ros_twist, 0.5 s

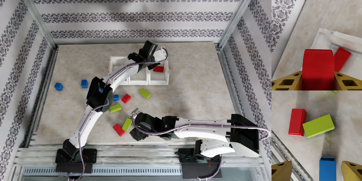R 119 -3 93, 30 47 -83, 72 -68 -13, 59. L 517 -108 137, 61 -44 -66, -79 -39 -47, 31. Camera -163 -1 960, 49 1 -87, 0 -100 -1

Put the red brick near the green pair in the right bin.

right_twist: {linear: {x: 0.002, y: -0.002, z: -0.001}, angular: {x: -0.02, y: 0.00, z: 0.00}}
right_gripper: {position: 0.060}
left_twist: {linear: {x: -0.005, y: -0.026, z: -0.043}, angular: {x: 0.03, y: 0.02, z: -0.03}}
left_gripper: {position: 0.000}
